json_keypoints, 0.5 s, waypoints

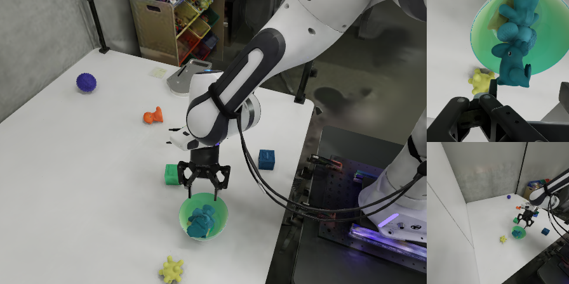R 488 174 178, -11 43 -90, -97 -24 1, 68. Camera 312 545 889, 24 -61 -76, -93 -36 0
{"arm": {"points": [501.9, 123.3, 285.2, 531.2, 185.0, 177.2, 445.6, 163.9, 177.9]}}

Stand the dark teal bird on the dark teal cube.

{"arm": {"points": [510.9, 123.2, 257.6, 538.0, 193.7, 154.4, 452.0, 173.1, 155.6]}}
